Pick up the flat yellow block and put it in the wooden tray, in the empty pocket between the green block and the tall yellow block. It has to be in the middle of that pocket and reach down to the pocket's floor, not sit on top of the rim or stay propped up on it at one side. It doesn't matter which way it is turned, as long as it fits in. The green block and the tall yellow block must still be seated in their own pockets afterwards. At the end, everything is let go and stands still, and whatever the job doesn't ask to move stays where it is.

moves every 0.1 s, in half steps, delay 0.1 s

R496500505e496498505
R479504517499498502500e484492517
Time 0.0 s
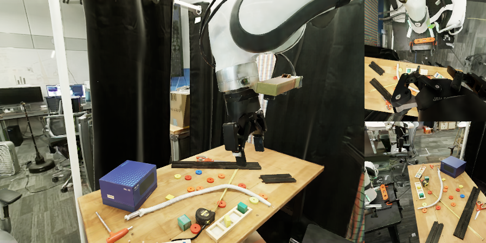C515 R542553348521597488428507430083e625468287

R456508537499498506500e464484536
R427514563498496508500e437476561
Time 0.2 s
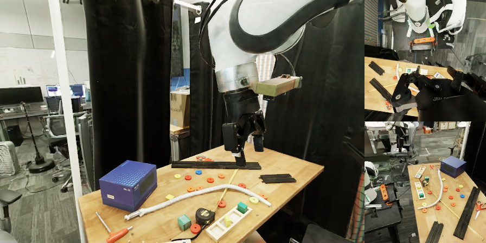C515 R541553348521597488428507430083e625467288

R403524592498494510500e411472589
R382540617497492512500e384472614
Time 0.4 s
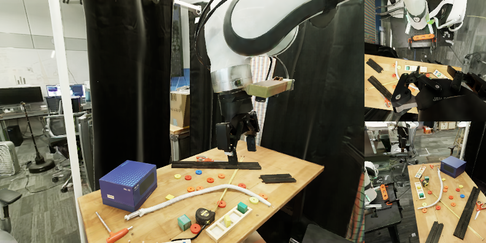C515 R536554352518598489429505430083e622466291

R367558641497492512500e363480635
R359580662499492511500e347494650
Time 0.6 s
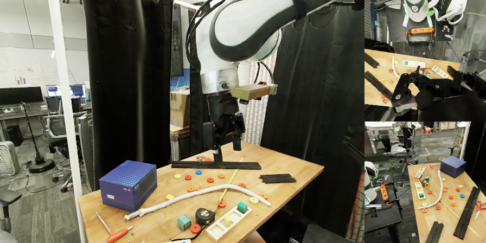C515 R528557359514598489430502429083e615464298

R356604678502492510500e337514663
R360626689502492510500e333536667
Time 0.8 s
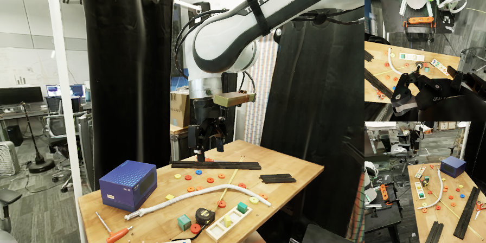C515 R518562370510599489430499428083e606463307

R370646691505490509500e333558665
R381662687508490506500e340580660
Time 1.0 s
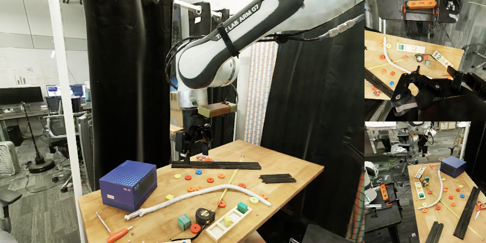C515 R509571383506599490431497427083e595465318

R397670681511490505500e354598649
R413674669511492505500e371610637
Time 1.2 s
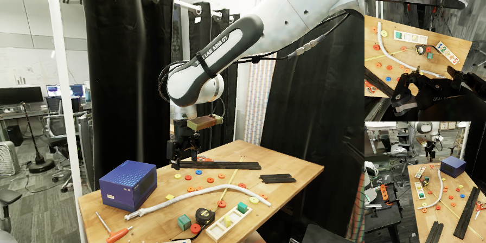C515 R499587398504600492433497426083e581472332

R431668655512492503500e387614620
R446654636512492503500e407612600
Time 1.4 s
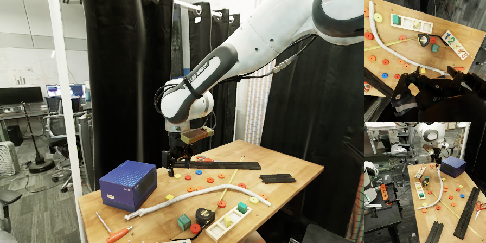C515 R494601409503600494434497425083e573479341

R460634616513492501500e427602581
R469604591510492502500e446584561
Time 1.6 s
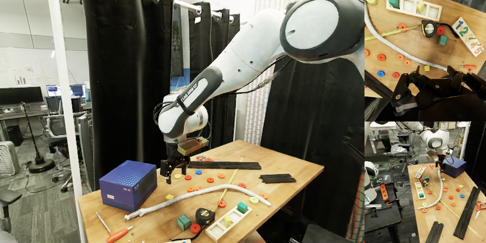C515 R492610415502600496434498424083e568485346

R478566567508492502500e466560541
R484530545506494501500e481534522
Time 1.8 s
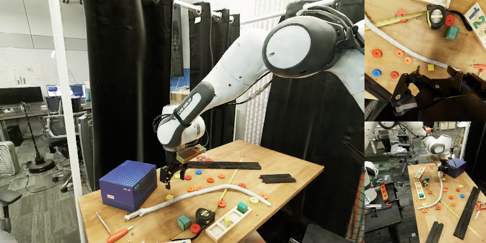C515 R491619421502600498435500424083e564491351

R488504530506496501500
R493490521504496500500
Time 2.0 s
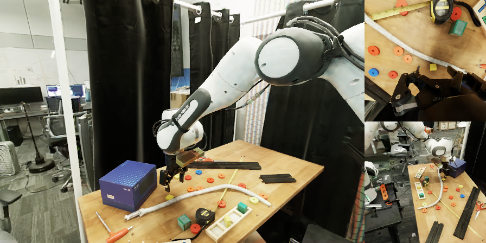C515 R489622423502600498436500423083e562494352

R495488515
R499490513
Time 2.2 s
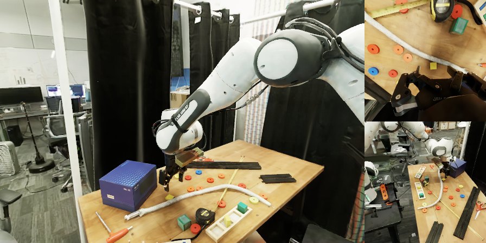C515 R489622424501600499436500423083e562495353

R501492512
R503494508
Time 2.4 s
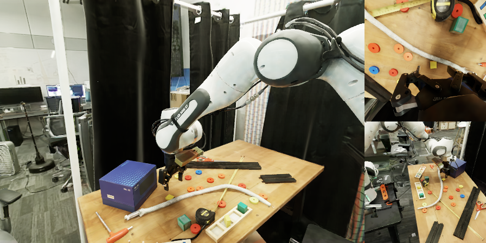C515 R489621425501600500437501423083e562495353

R502496505
hold
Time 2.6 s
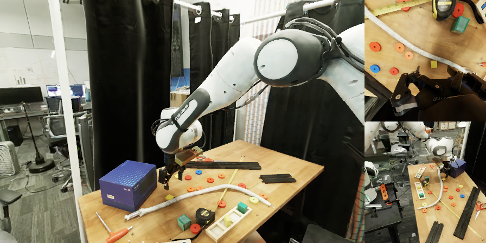C515 R489621425502600500437501422083e562495353

hold
hold
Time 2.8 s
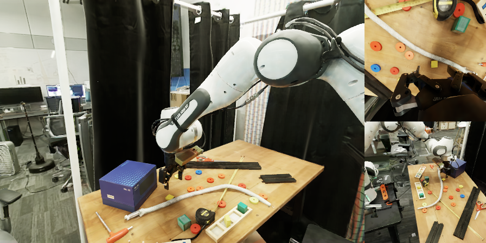C515 R489621425502600501437502422083e562495353

hold
R496506498500498500460
R489514499500494500460
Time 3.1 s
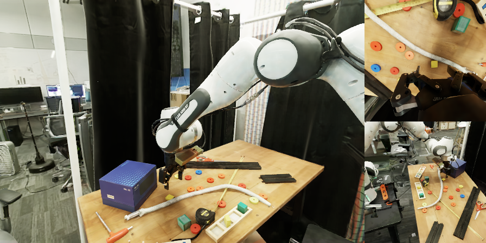C515 R489621425502600501437502422081e562495353

R477524503500490500460
R466532502501490503470
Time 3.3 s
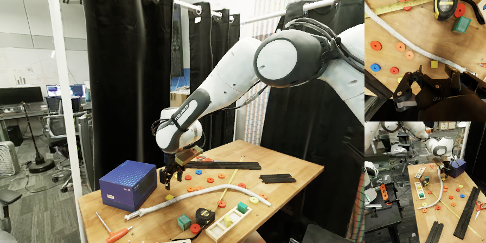C515 R488622426502600501439502421061e561495353

R457538502501490503479
R453540502501488503488
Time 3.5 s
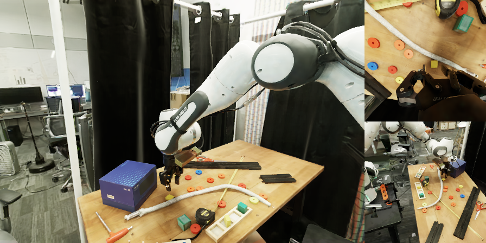C515 R487624425502600501441502419042e560497354

R461540504501492503500
R472542504501496503500
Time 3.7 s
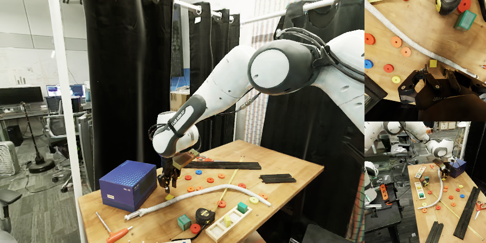C515 R484627425502600501443502418040e558500355

R482540505
R487536505
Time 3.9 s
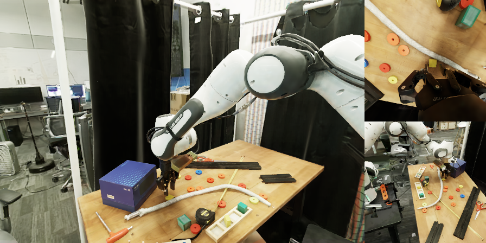C515 R483629425503600500444502417039e557502355

R488532503
R488528503
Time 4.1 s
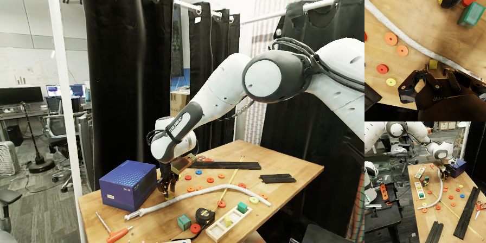C515 R483632425503600500444502417039e556504356

R490522502
R490520502
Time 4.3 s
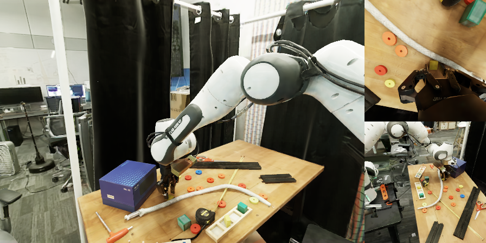C515 R483634425503600500444502417039e556505357

R490520502
R490516502
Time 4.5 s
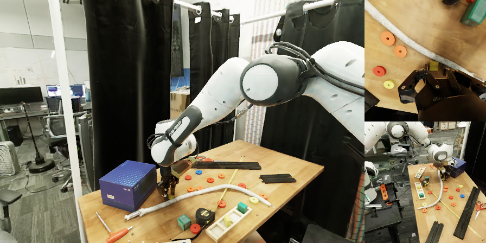C515 R483635425503600500444502417039e556505357

R488516503
R488516503
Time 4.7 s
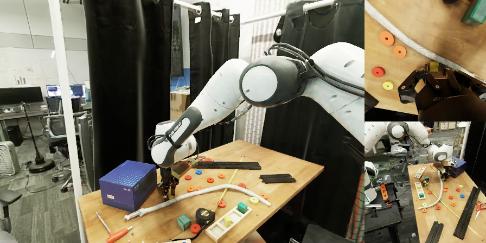C515 R484636425503600500444502417039e556506357

R488512503
R490512502
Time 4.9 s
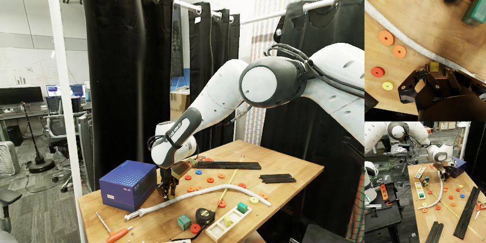C515 R483636425503600500444502417039e556506357

R490512502
R490512502
R490512502
R490512502
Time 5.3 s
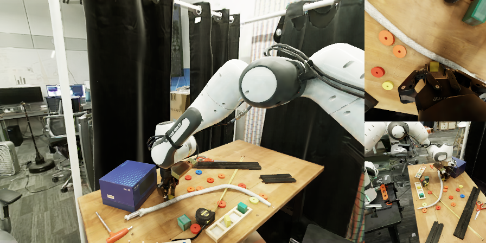C515 R483636426503600500444502417039e556506357

R491512500
R494510499
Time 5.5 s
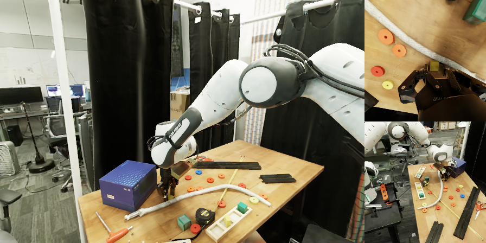C515 R483636426502600501444502417039e555506357

R500500500
hold
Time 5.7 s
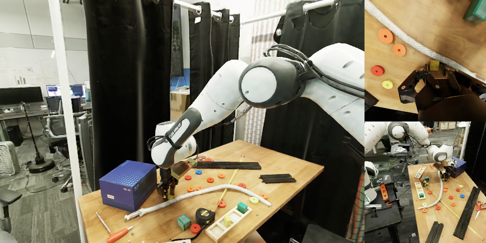C515 R482636426501600501444502417039e555506357

hold
R501498498
hold
R502492496
R501486494498502499500
R501486494
R501486494
R501486494
R501486494
R501486494
R501486494
R503486495
R503486495
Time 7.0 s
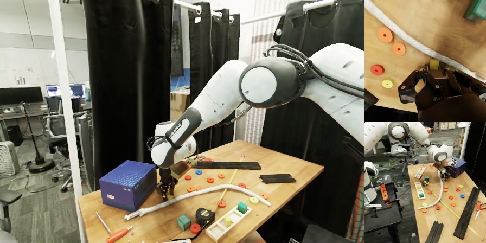C515 R482635426501600501444502417039e555506357

R504488495
R503492495
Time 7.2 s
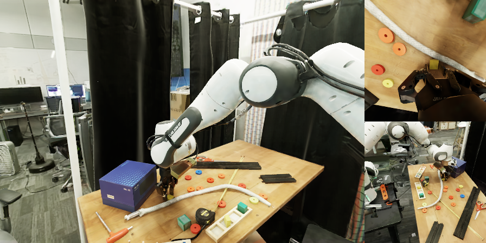C515 R482634426502600501444502417039e556505357

R503498495
R502502496
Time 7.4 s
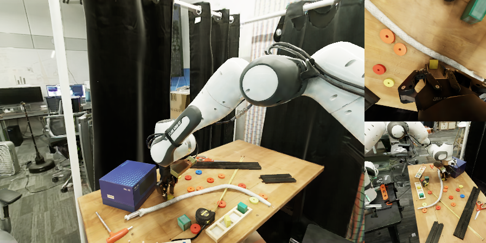C515 R482634426502600501444502417039e556505357

R502504496
R502504496
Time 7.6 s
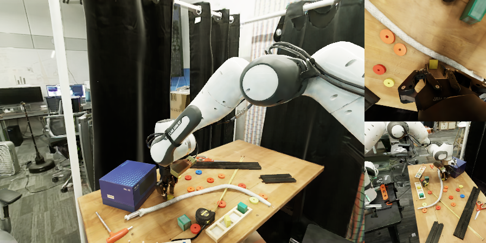C515 R482634426502600501443502418039e556505357

R502506496500500500493
R501508498500500500493
R501508498500500500462
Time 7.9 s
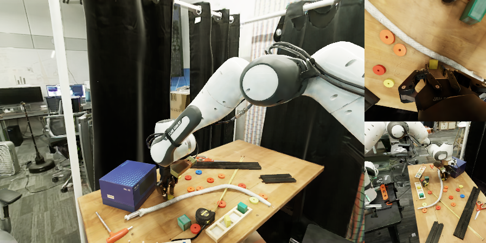C515 R482634425502600500443501418032e556505357

R500506500500500500467
R499504502500500500470
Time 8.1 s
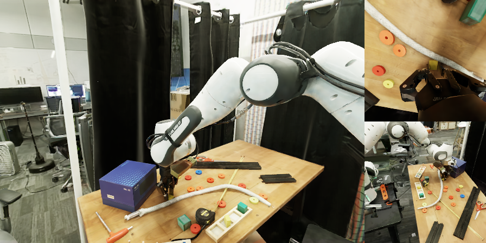C515 R483634425502600500443501418028e556505357

R499504502500500500473
R499504502500500500473
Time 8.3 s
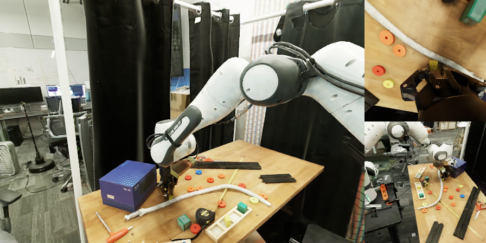C515 R483634425502600500443501418026e556505357

R499504502500500500473
R499504502
R499504502
R499504502
R499504502
R499504502
R499504502
R499504502
R499504502
R499504502
R498504504
R498504504
R498504504
R499504502
R499504502
R499504502
R498486504
R498468504
R504436500500484500490
R508404497500468500490
R535392481500454500490
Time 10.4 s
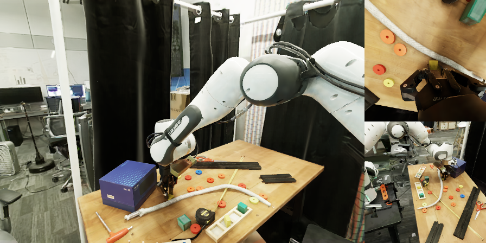C515 R482631426502600500447501415026e556504356

R562390467499446502490
R591416451500444500490
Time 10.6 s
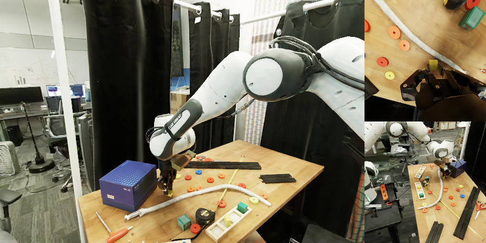C515 R482626426502600500455501411026e558501355

R609440440500444500490
R595460447503456499490
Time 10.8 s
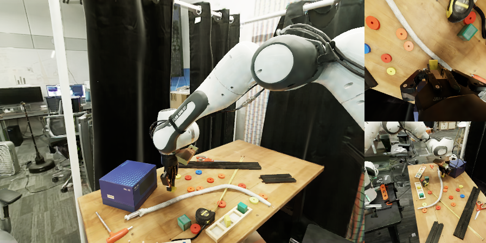C515 R489621423502600499470500405026e563494354

R594468444504456502490
R592472443505452503490
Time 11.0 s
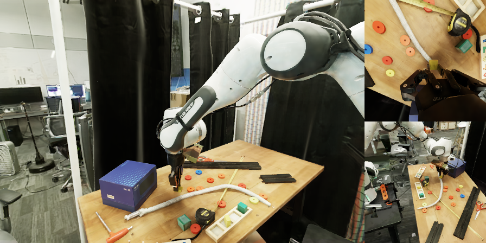C515 R494621421502600499476499403026e566491353

R580472451505458503490
R584470451505458503490
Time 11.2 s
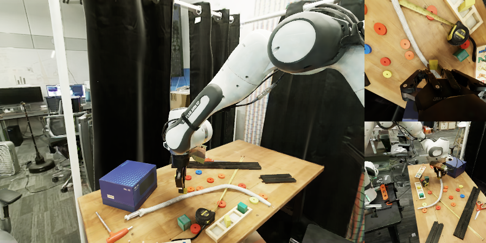C515 R500621417502600498489499401026e569487351

R590470449505454503490
R577470456505460503490
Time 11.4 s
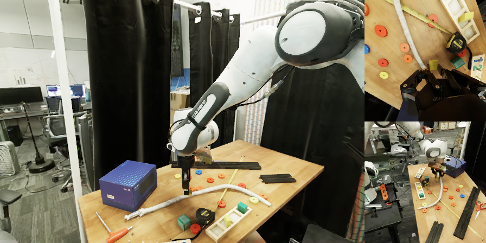C515 R505621414502600498498498400026e572484350

R583470454505456503490
R586470452507454503490
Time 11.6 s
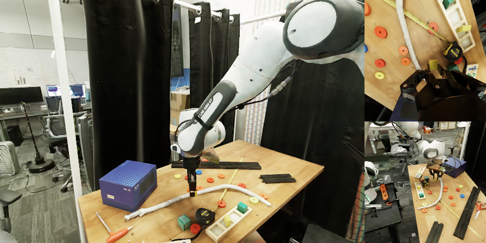C515 R509621412502600498505498400026e574482349

R575470457507460503490
R583470454507456503490
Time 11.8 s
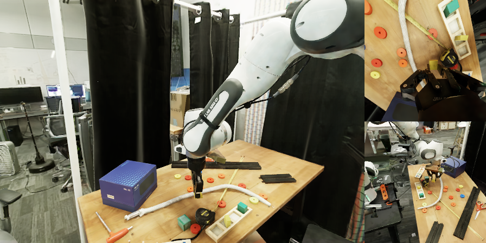C515 R514621409502600498514498401026e577480347

R586470452507452503490
R577470458507458503490
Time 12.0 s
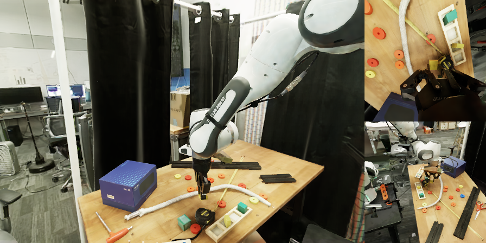C515 R520621406502600498526497404026e581477345

R582472456507458503490
R585472453507454503490
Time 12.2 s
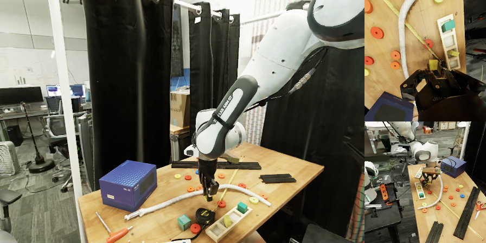C515 R524620404502600498533497406026e583476343

R572472458507460503490
R575476457507460503490
